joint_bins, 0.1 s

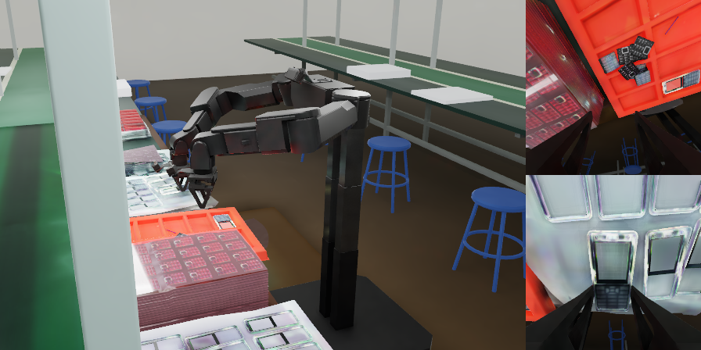R joints -70 43 92 -94 -92 -50 67, 565 -246 64, 0 0 -100, 1 -100 0, 53. L joints 94 -42 -104 88 97 18 -78, 610 234 198, 0 0 -100, -45 -89 0, 62. Torso joints 79. Base. Camera 1005 1657 812, -36 -87 -34, -93 38 0

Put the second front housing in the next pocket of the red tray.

127 129 128 127 128 127 129 123 128 128 128 128 128 128 128 161 128 128 128 128
